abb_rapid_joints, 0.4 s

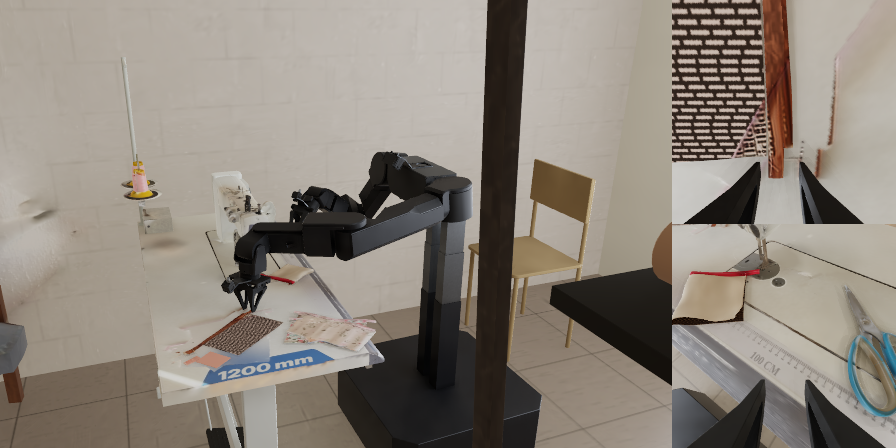R joints -7 41 3 -132 -52 -1 69, 480 -214 71, 69 45 -58, 55 -84 0, 30. L joints 83 -12 -88 46 98 71 -70, 737 172 16, 8 6 -99, 61 -79 0, 29. Torso joints 160. Base. Camera 1056 1640 805, -35 -87 -34, -93 37 0
T_ROB_R: MoveAbsJ [-7.3,41.0,3.3,-131.5,-51.8,-1.1,69.4], vmax, fine, tool0;
T_ROB_R: g_MoveTo 29.8;
T_ROB_L: MoveAbsJ [83.0,-11.9,-87.9,46.2,98.2,71.3,-69.9], vmax, fine, tool0;
T_ROB_L: g_MoveTo 28.8;
Set_torso [160.0];
Set_base [0.0,0.0,0.0];

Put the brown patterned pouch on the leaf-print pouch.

T_ROB_R: g_MoveTo 29.9;
T_ROB_L: MoveAbsJ [82.3,-11.8,-87.2,45.8,98.2,71.0,-69.1], vmax, fine, tool0;
T_ROB_L: g_MoveTo 30.3;
